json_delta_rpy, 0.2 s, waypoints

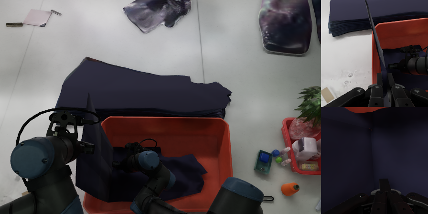R 441 282 49, 8 56 -82, 2 -83 -56, 0. L 389 321 530, 41 4 -91, -4 -100 -7, 9. Camera 146 52 1277, 47 3 -88, 6 -100 0

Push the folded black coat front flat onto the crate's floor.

{"right": {"position": {"x": -0.1, "y": -0.1, "z": -0.1}, "rotation": {"roll": 0.0, "pitch": 0.0, "yaw": -0.1}}, "left": {"position": {"x": 0.0, "y": 0.0, "z": -0.1}, "rotation": {"roll": -0.1, "pitch": 0.1, "yaw": 0.0}, "grip": 0.00}}
